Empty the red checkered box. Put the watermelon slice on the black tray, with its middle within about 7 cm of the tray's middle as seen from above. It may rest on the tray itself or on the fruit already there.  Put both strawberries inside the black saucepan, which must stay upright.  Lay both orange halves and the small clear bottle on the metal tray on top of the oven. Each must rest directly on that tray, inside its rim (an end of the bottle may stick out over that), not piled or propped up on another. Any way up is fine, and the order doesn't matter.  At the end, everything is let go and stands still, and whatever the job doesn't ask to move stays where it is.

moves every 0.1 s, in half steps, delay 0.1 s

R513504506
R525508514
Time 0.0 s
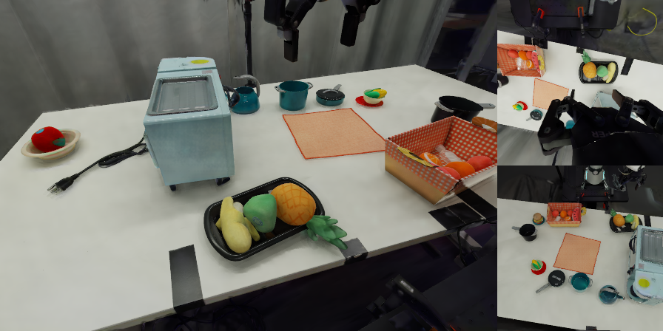C539 R529527336505600506410507456089e605428249

R550514526
R572520537
R602526555500504500500
R625532564501506503500
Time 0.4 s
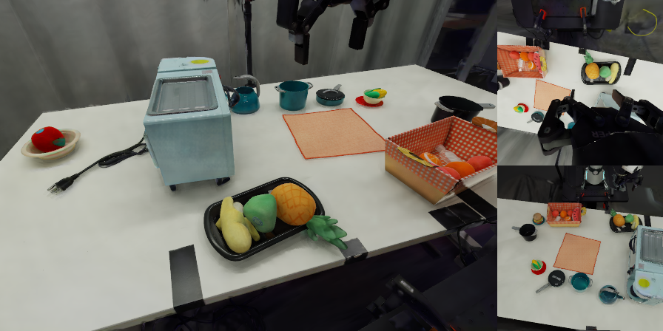C539 R536530340505600504410506458089e606428249

R649536574501510503500
R664540579501510503500
R672542581501512503500
R672542581501512503500
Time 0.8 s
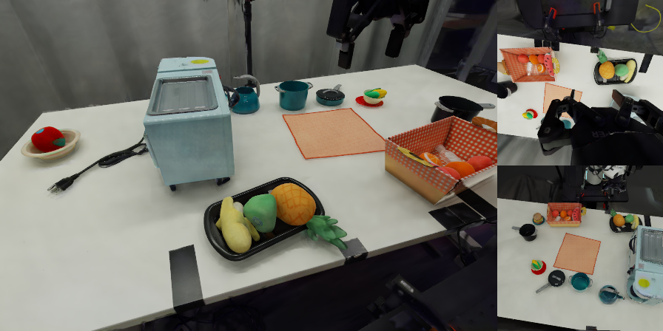C539 R558536352504600502407504464089e607428251

R669546582501512503500
R667548584499512502500
R666552585499512502500
R665554589497512501500
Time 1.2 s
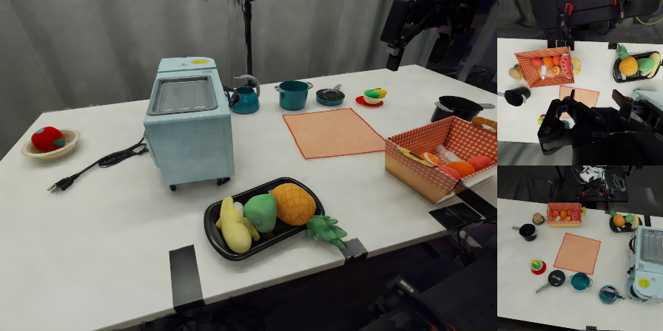C539 R583543364501600502404502472089e608427257

R664554593497512501500
R664554598498512499500
R649552593498510499500
R633550585498510499500
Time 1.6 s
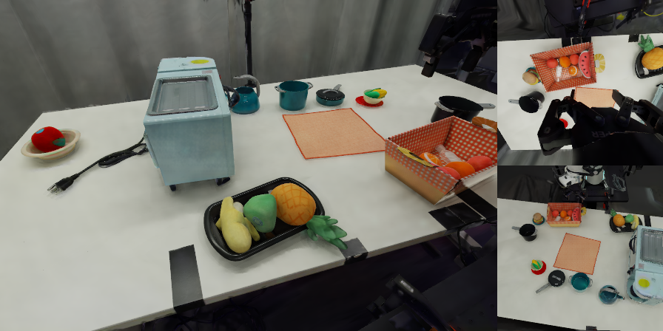C539 R608550375501600501402501480089e609428268

R606544575497506501500
R584540568
R560534556
R542530547
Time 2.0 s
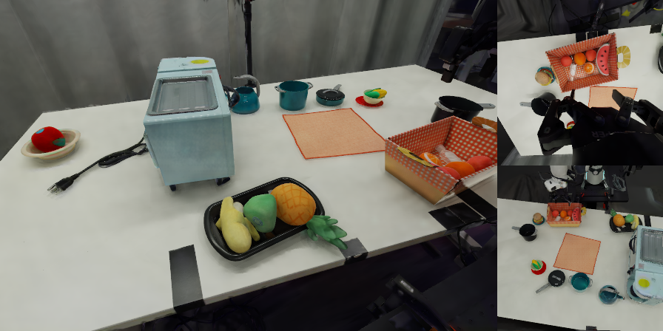C539 R622556383501600499401501483089e609431280

R522520530
R508510515
R501502509
R500498508
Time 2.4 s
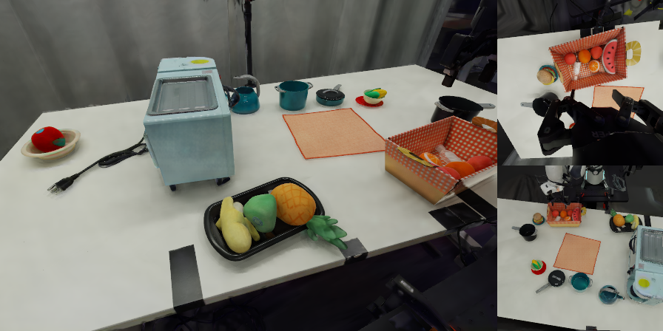C539 R625559385502600498401501483089e609432285

R500496508
R500496508
R500496508
R500496508
R500498506
R503498505
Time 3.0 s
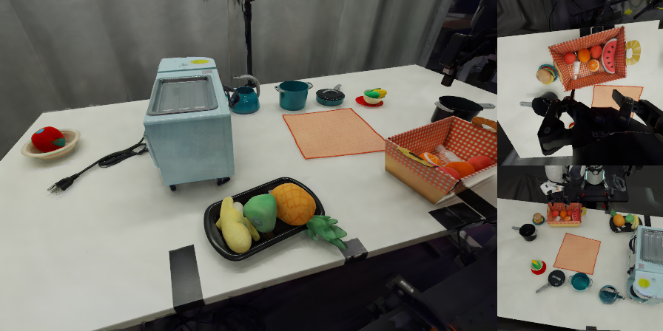C539 R624559386501600499402500483089e609432285

R504500501
hold
hold
hold
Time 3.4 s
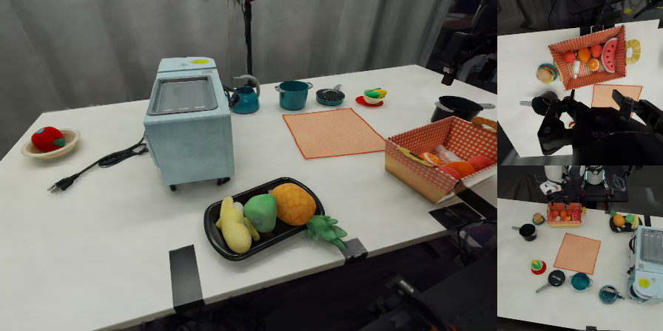C539 R625559386500600500402500483089e609432285

hold
hold
R497514495500500500481
R496528492498502499481
R493552483495504503482
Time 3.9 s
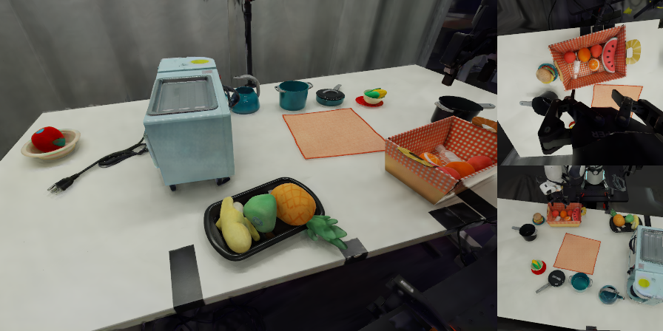C539 R625560386500600500402500483078e609433286

R491572474492506506492
R487596469489508509500
R486612464488510513500
R484626464485512514500
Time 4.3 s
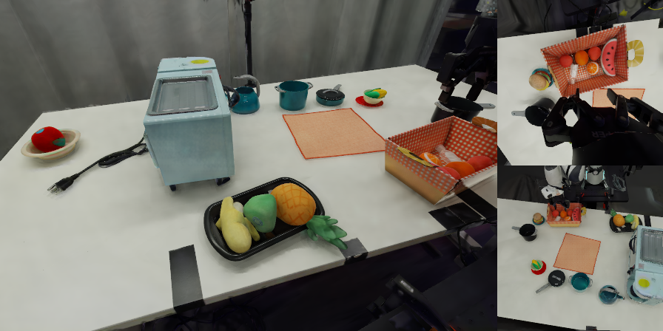C539 R623571383496600495401495487070e609435292

R484634464484514516500
R482624469486512512500
R483612474488508511500
R483590486494504506500
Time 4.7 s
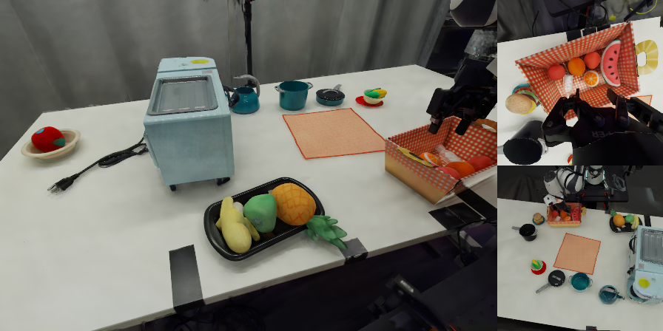C539 R622590376488599488401487494070e609441302

R483574495
R484560499
R484552499
R485542500
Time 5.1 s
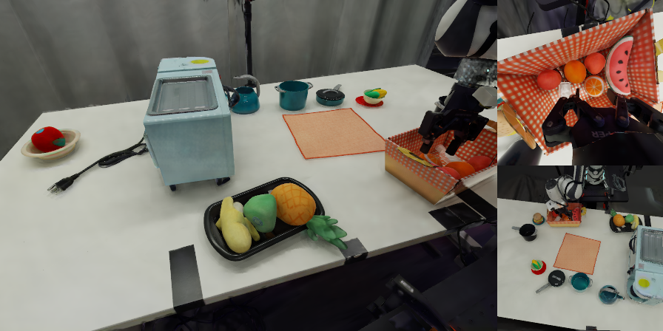C539 R621600375487598487401486495070e609446309

R487538500
R487530502
R489524503
R490514499
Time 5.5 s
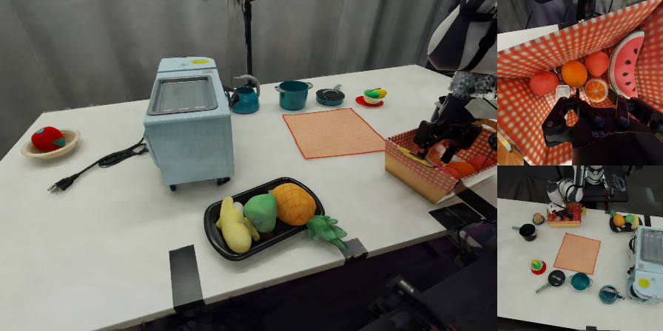C539 R620605374487598487401486495070e609449312

R489508495
R491502495
R490500497
R490498497
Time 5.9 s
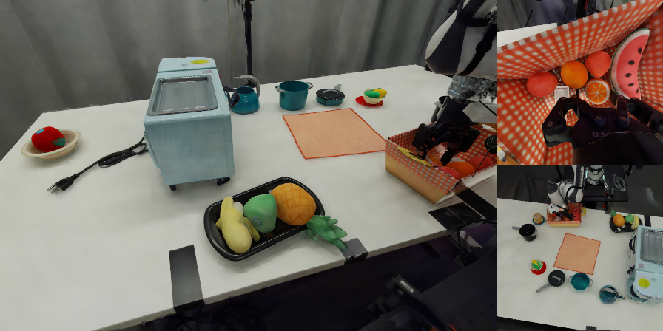C539 R620606374487598487401486495070e609450313

R489498496
R489498496
R489498496
R491498495
R495498496
R497498495
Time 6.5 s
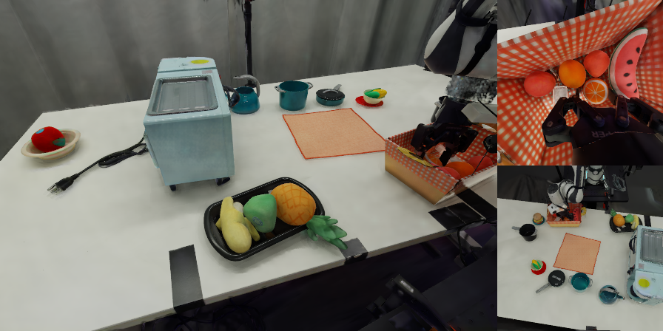C539 R619607374486598487401486495070e610450313

R499498496
R499498496
R499496496
R499496497
R499496497
R500496500
R500496500
R500496500
R500496500
hold
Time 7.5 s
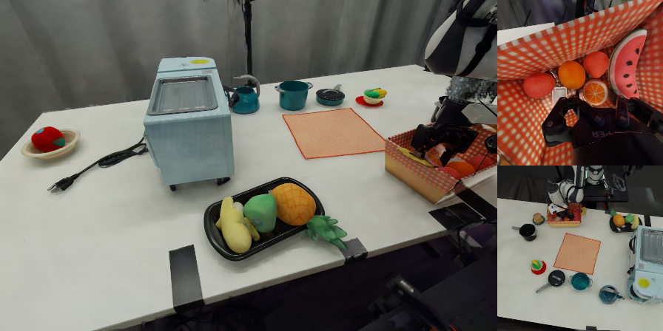C539 R619607374486598487401486495070e610450313

hold
hold
hold
hold
R500500500500500500460
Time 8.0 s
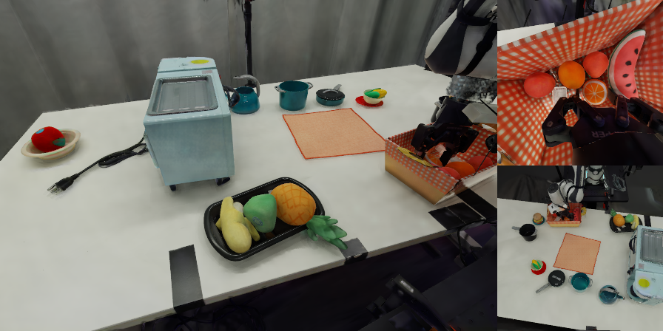C539 R619606374486598487401485495070e610449313

R500502500500500500460
R500502500500500500460
R500502500500500500460
R499486497500500500460
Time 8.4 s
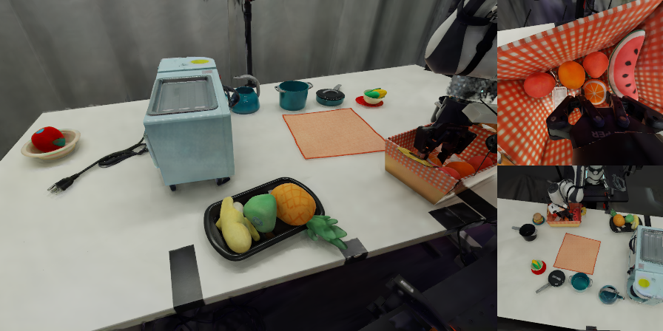C539 R619606374486598487401485495046e610449313

R499472496500500500460
R497444497498500499460
R497418497498500499460
R489388503496504501490
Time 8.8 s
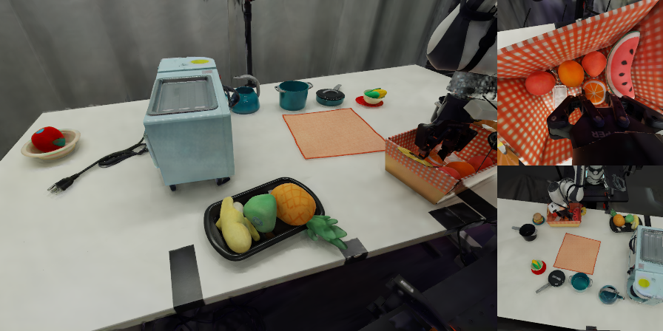C539 R618602375485598489401485495046e610446309

R484364505496508499490
R455356509494514498490
R430356510495520496490
R392370510495526496490
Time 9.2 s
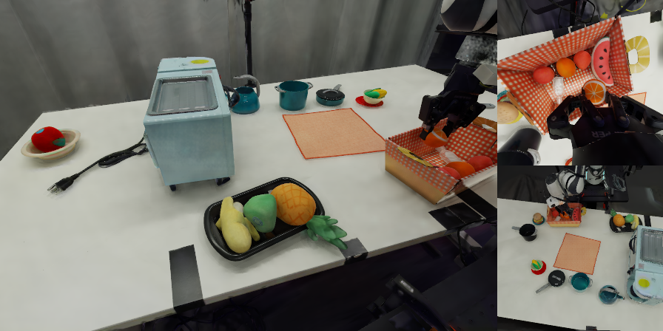C539 R613583378482598490402482500046e608439299

R366386513493532496490
R346410517493536496490
R334428521493536496490
R328448528493538496490
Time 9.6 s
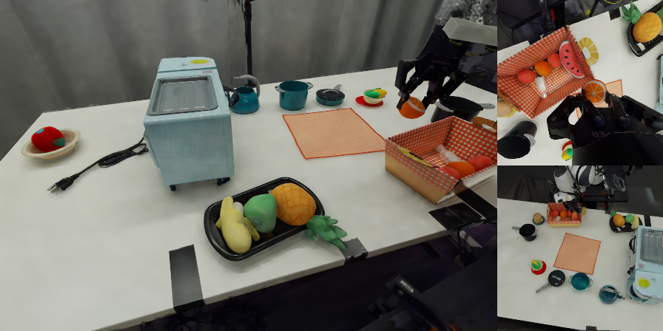C539 R590567382480598493403482516046e604434290

R326460534493538496490
R323468537493540496490
R322472541492540498490
R320478546494542498490
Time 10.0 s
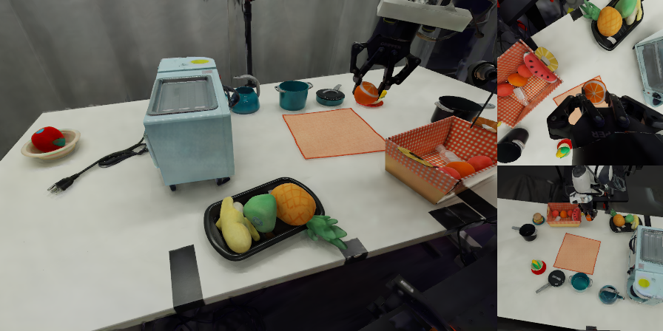C539 R563560385479598496407481533046e599434288

R318486552495542496490
R317490556495542496490
R316492560495540494490
R315494562497540495490
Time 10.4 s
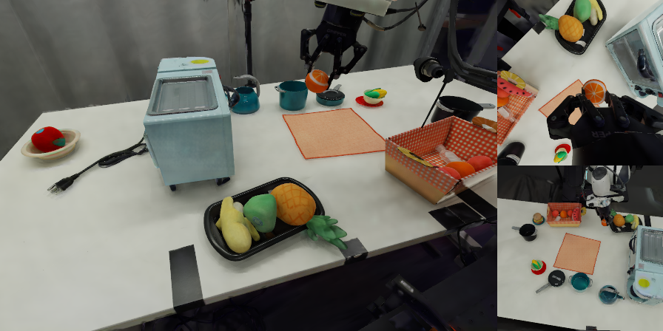C539 R535554389477597499416480551046e592437291

R315496564497540495490
R315496564498540493490
R313498563496540492490
R313498561496536492490
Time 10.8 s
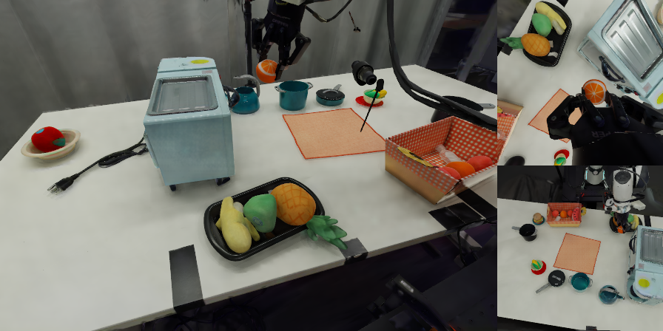C539 R508550395475597504427479565046e582443297

R313500561496532492490
R330504560497524491490
R348510557497516489490
R374522555497512489490
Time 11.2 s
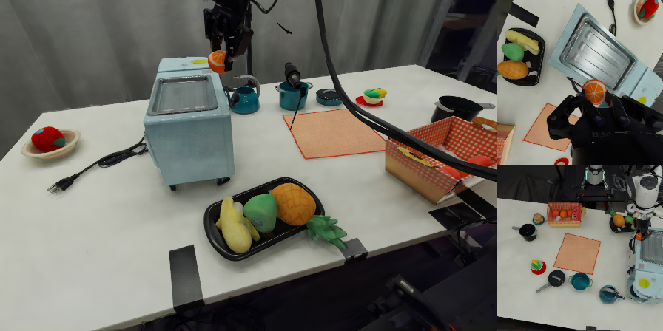C539 R481545399475597506436479574046e571454304

R392530552499508489490
R421540546500506487490
R441546540502506488490
R468542528502504488490
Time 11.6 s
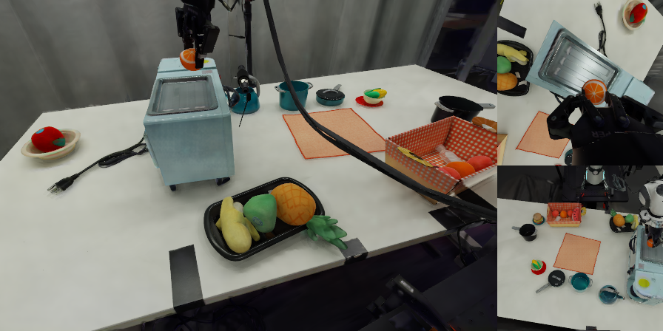C539 R468546403475597505437480575046e563466310

R488536517502504488490
R501528511502504488490
R505522506502504488490
R505522504502504488490
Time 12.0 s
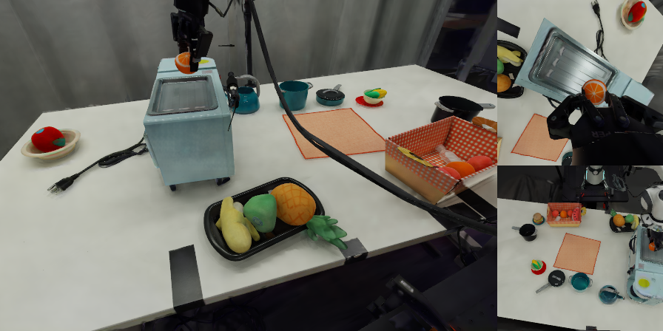C539 R466548405475597505437479575046e561471312

R506522502500504487490
R506524502500504487490
R506524502500504487490
R501522503501504490490
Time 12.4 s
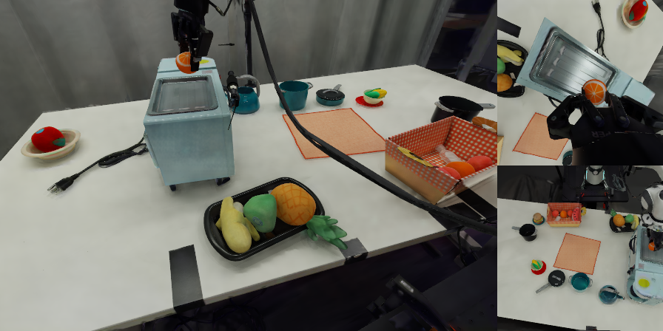C539 R467549405477597505437481575046e560472312

R499516504502502494490
R499508504
R501500503
R504496501
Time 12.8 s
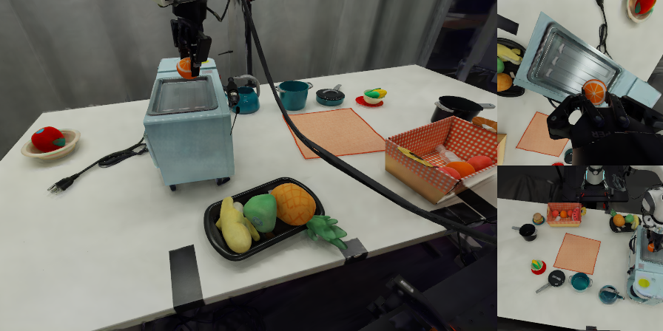C539 R466551406480598506437483576046e559474312

R503494499
R503496497
R501498496
R503500497
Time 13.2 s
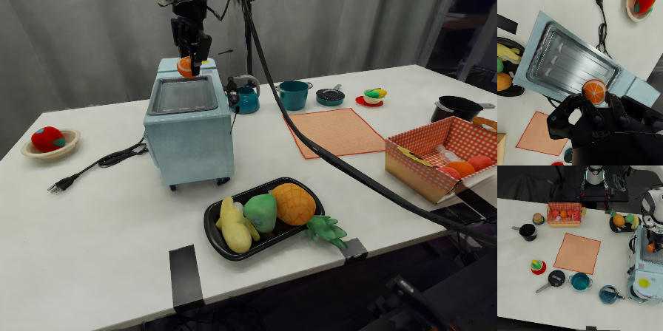C539 R466551406480598506437483576046e559474312

R503500497
R503500497
R503500497
R503500497
R503500497
R501500496
R501498496
R501498496
R499498496
R499498496
R499498496
R499498497
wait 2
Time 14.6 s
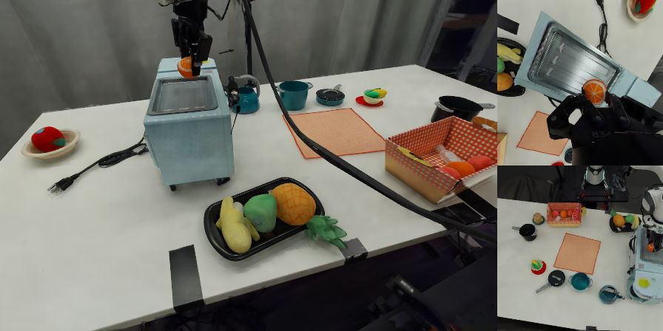C539 R466551406480598506437483576046e559474312

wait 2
R500512506
R501524511
R500534513
R495542515
R491542516
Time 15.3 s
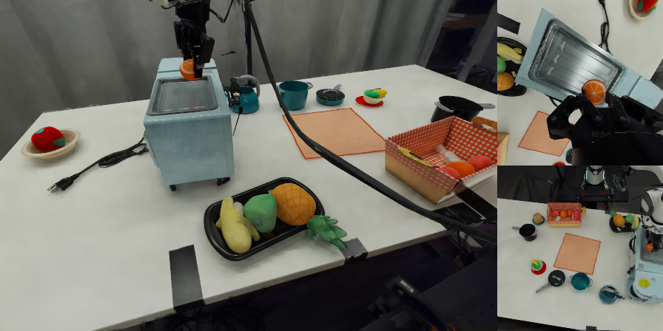C539 R468553405481598504438484577046e559474312

R487540515
R487530515505500504524
R487518515505500504524
R487512515503500503524
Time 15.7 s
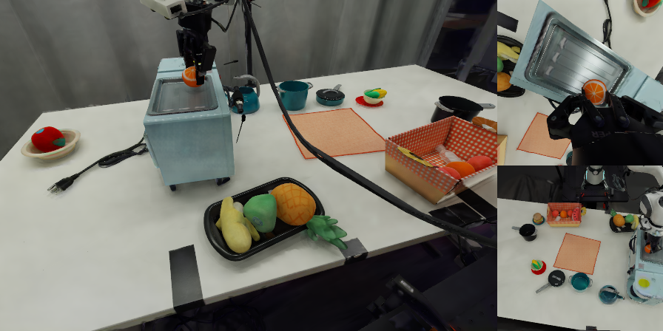C539 R468557406481598505438484577052e559475313

R488508513503500503517
R496496511503500503509
R506482508
R529470503
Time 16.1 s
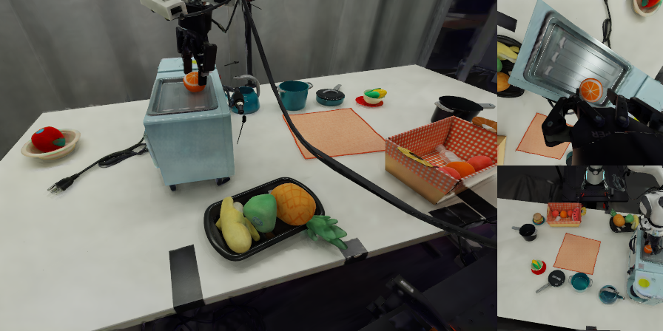C539 R468557406481598505438484577069e560474312

R554460496
R591460482499494497500
R622466471497490497500
R656480457494484492500
